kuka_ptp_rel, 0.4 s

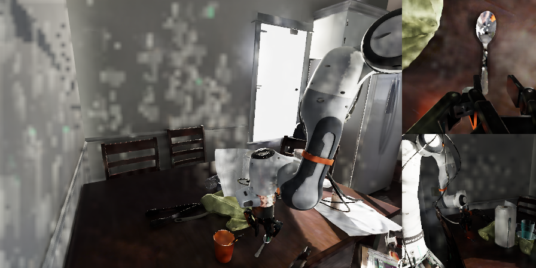R joints -15 11 6 -154 -38 163 -59, 391 -61 72, -1 -19 -98, -100 5 0, 38. Camera 200 573 604, 59 -77 -23, -79 -61 1

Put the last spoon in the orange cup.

PTP_REL {A1 1.46, A2 6.00, A3 -2.93, A4 2.70, A5 -7.66, A6 2.89, A7 6.43}
GRIP(38.0)
